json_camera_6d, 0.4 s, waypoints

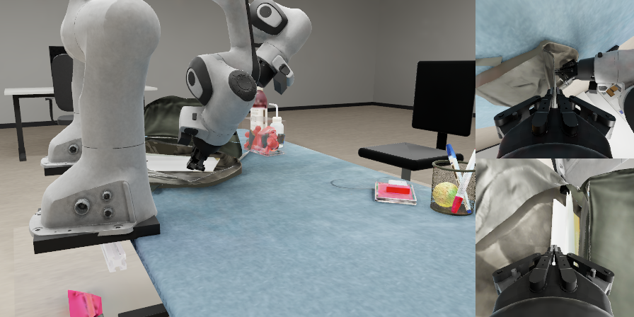R -121 13 1140, -40 51 76, 1 -82 57, 1. L -25 -134 1164, -64 77 -7, -13 -19 -97, 6. Camera 298, 0 -98 -22
{"right": {"position": [-0.121, 0.013, 1.140], "rotation": [-0.914, -0.238, -0.327, 0.012, -0.824, 0.567], "gripper": 0.001}, "left": {"position": [-0.025, -0.134, 1.164], "rotation": [0.760, 0.612, -0.219, -0.128, -0.189, -0.974], "gripper": 0.006}}

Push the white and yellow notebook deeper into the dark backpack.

{"right": {"position": [-0.122, 0.011, 1.142], "rotation": [-0.918, -0.233, -0.321, 0.011, -0.824, 0.567], "gripper": 0.000}, "left": {"position": [-0.024, -0.135, 1.163], "rotation": [0.761, 0.611, -0.218, -0.123, -0.195, -0.973], "gripper": 0.000}}
